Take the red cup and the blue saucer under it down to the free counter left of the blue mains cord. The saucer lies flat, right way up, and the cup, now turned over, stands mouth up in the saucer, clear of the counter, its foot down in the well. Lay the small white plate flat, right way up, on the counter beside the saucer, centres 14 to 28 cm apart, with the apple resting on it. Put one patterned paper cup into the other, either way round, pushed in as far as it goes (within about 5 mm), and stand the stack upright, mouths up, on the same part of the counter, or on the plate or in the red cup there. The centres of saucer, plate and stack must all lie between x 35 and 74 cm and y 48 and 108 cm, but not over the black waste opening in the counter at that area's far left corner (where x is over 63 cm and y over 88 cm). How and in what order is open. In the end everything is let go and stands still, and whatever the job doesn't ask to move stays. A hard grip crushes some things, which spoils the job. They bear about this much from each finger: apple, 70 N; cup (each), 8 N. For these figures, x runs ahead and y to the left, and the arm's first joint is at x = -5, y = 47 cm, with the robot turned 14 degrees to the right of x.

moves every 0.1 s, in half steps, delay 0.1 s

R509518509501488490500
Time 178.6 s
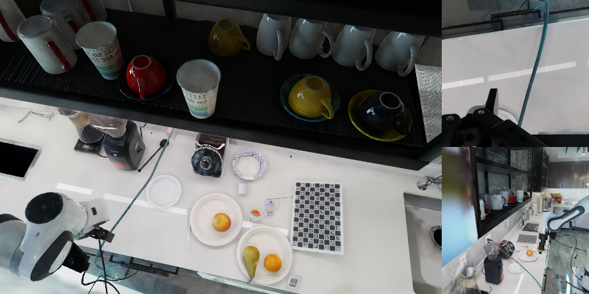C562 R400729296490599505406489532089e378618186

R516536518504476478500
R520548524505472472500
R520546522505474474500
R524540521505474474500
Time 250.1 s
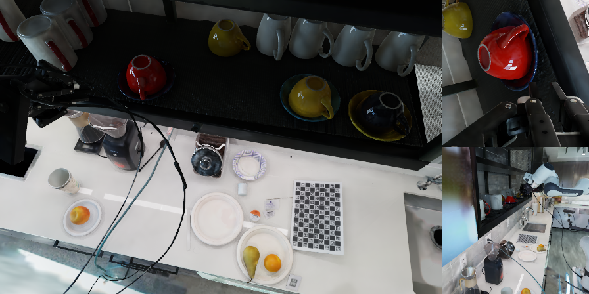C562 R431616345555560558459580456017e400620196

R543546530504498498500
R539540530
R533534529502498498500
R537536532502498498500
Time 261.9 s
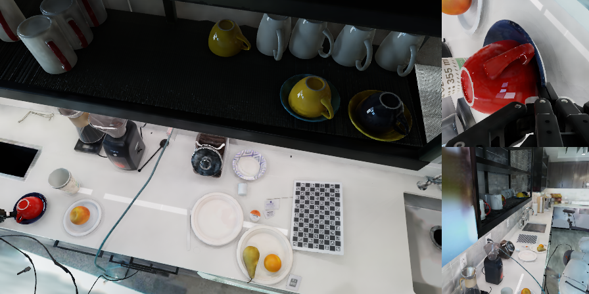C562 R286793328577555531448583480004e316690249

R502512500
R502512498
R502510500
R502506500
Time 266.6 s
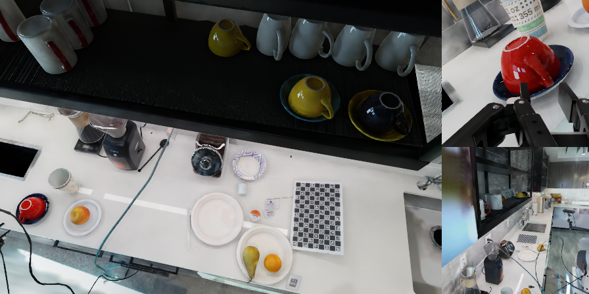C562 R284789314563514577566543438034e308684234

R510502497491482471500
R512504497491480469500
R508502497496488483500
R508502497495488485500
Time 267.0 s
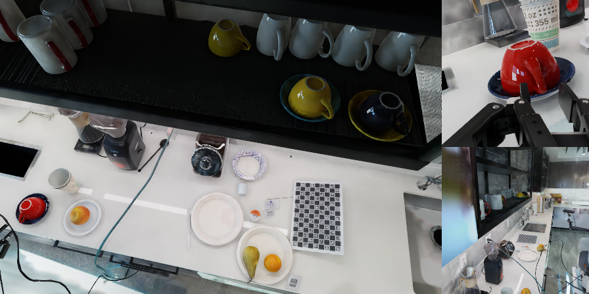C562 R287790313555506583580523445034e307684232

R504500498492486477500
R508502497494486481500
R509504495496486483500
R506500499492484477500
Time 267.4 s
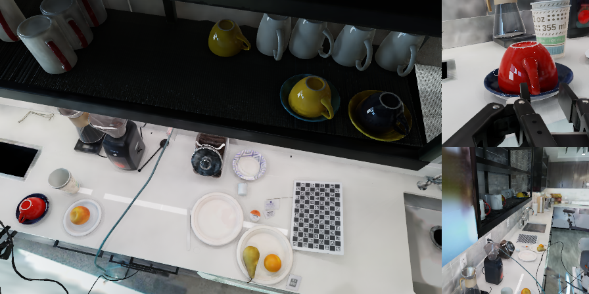C562 R288790312548502587587510452034e306683231

R508502497494488481500
R504502498496494496500
R496498500
Re497498492
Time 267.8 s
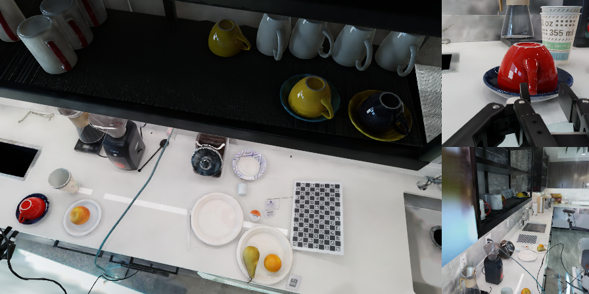C562 R289790312543500590590500457034e306682230

Re497502492
hold
hold
hold
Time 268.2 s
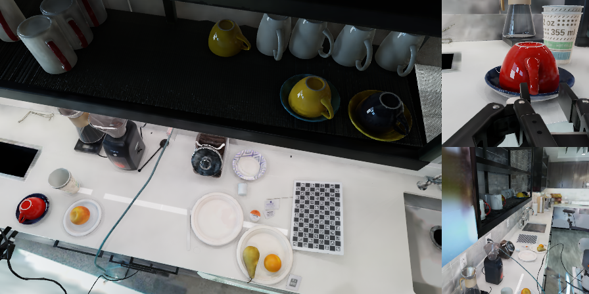C562 R289790312542500591591500458034e306681229

hold
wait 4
R506504525
R511506547
R515508552
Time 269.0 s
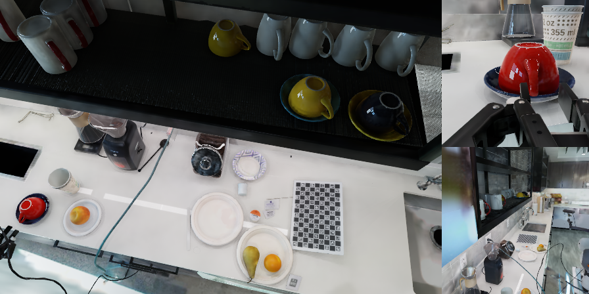C562 R291790316543500590590500457034e306681230

R512506539
R504500519
R503500514
R503500512
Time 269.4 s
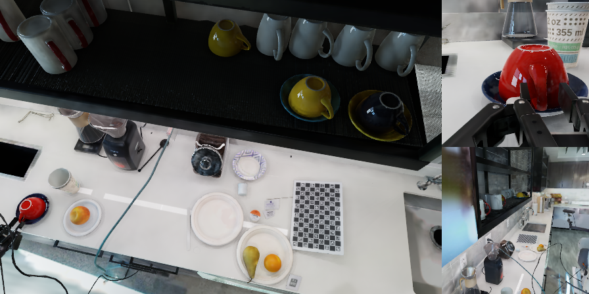C562 R293791321543501590590500457034e308682233

R503502510
R501502506
R500502504
R498502504502500498466
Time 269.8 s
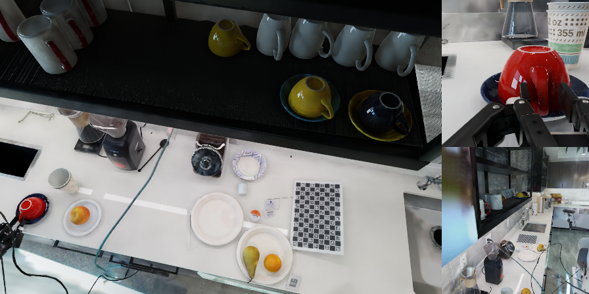C562 R294791323543501590590500457034e308682233

R498502502502500498466
R498500502500500498470
R498498500500500500479
R500498500500500500489
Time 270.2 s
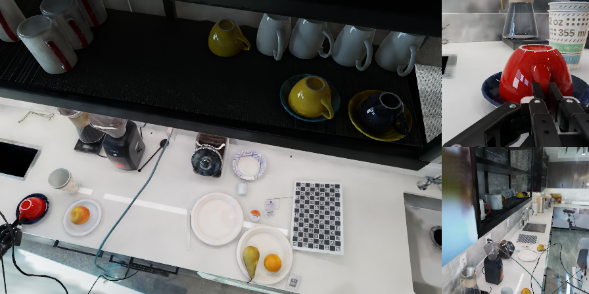C562 R293791323543500591591500457007e308683233

R502500500500502500493
R502498500500500500493
R500498500500500500493
hold
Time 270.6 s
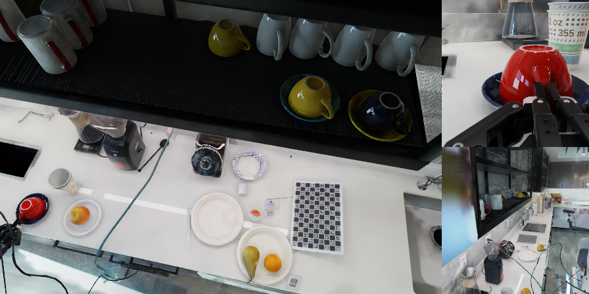C562 R293791323543500590590500457007e308681233

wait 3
R500478500
R500456500500502500493
R500440500
R500442498
R502472498
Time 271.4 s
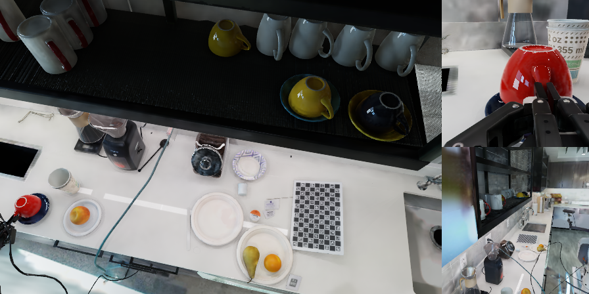C562 R293782324544500590590500456007e309676233

R500494498
R500506500
hold
hold
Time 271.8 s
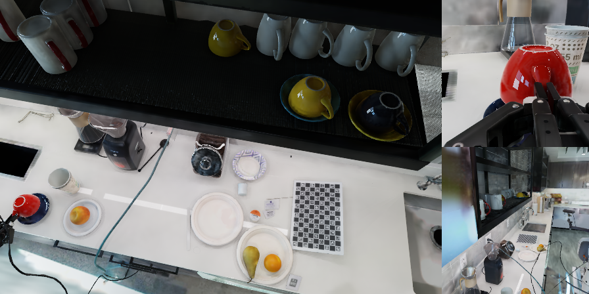C562 R293780323544500590590500456007e310673232

hold
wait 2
R500500500520502540493
R500500500540502580493
R502502498545502591493
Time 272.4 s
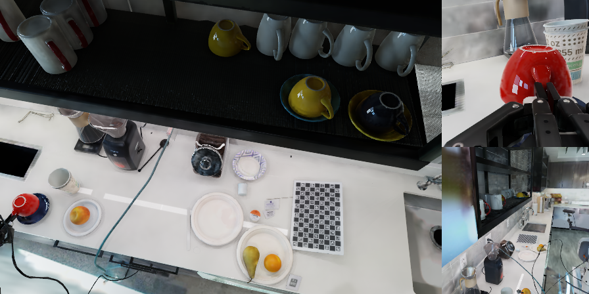C562 R293779324544500590585533458007e310673232

R502504498545500591493
R502502498545500593493
R502500498547500593493
R502500498547500593493
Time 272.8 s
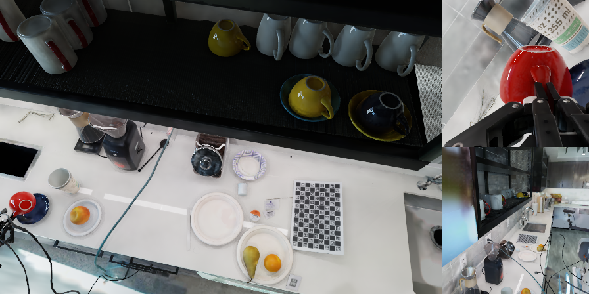C562 R293780324544500590539590480007e310673232

R502500498547500593493
R502500498545500593493
R502500498545500593493
R502500498547500595493
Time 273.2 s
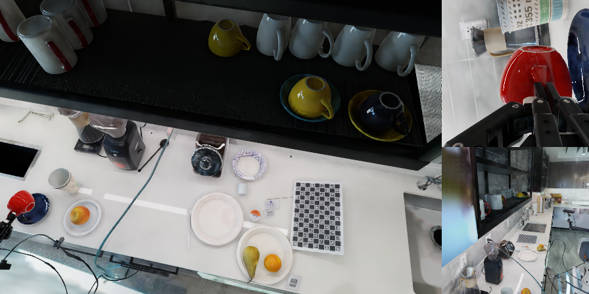C562 R293780324544500590471595514007e310673232

R502500498547500595493
R504502498547500595493
R504502498547500595493
R504502498547500595493e493500487
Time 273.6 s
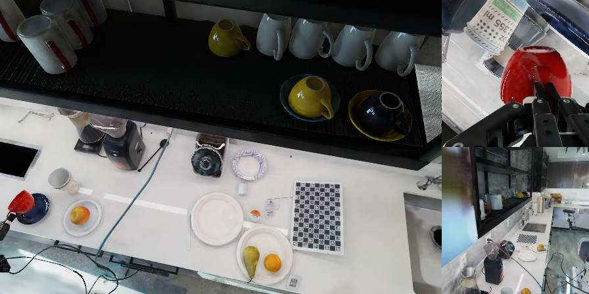C562 R293779324544500590420545540007e309673231

R502502498547500595493e493502485
R500520498527500555493
R500534498507500515493
R500538502
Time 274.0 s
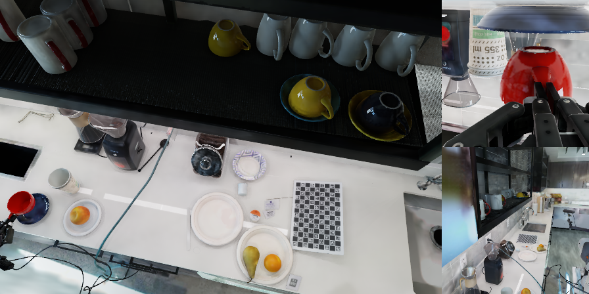C562 R293783323544500590410501544007e308675230

R498522504
R498514502
R500516500
R500520500
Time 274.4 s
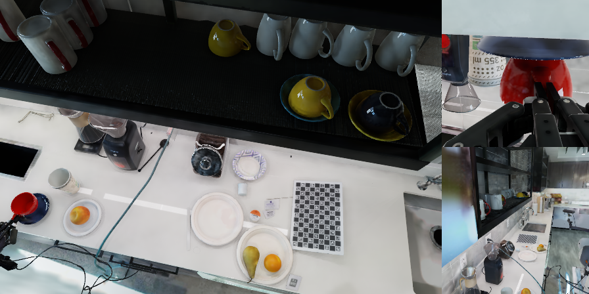C562 R293786324544500590410501544007e307680231

R500520500
R500512500
R500512500
R502514500
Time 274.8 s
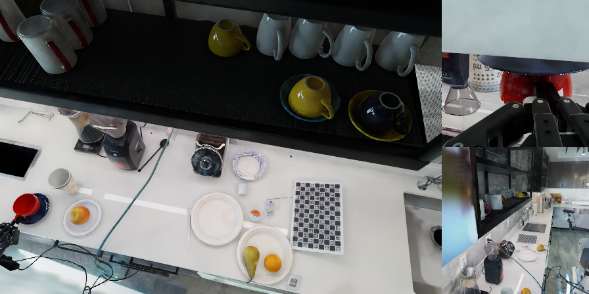C562 R293789324544500590410501544007e307682231

R502514500e495512493
R502508500e495506491
hold
hold
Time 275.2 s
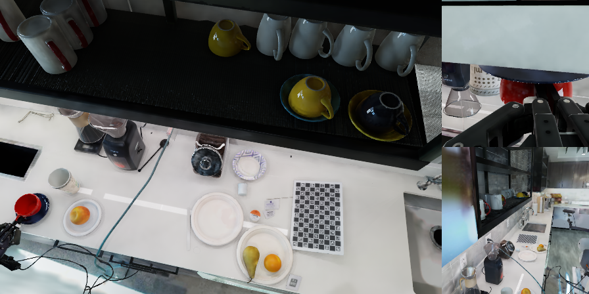C562 R293791324544500590410501544007e306684230

hold
hold
R500502500500500500527
R500502498500500500527
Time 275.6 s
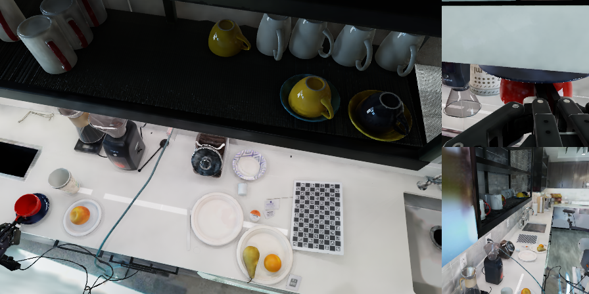C562 R293791324544500590410500544008e306684230

R500502498500500500526
R500502498500500500516
R498502500500500500508
R498500500
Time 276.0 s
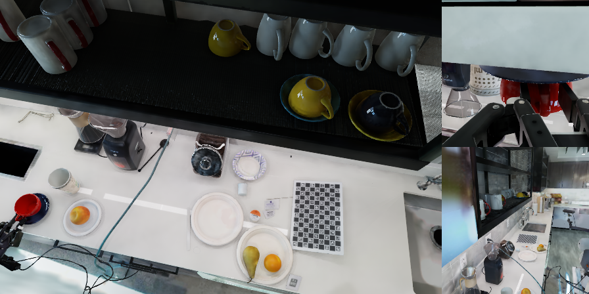C562 R293791324544500590410500544034e306684230

hold
hold
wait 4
R492488483
R485478466
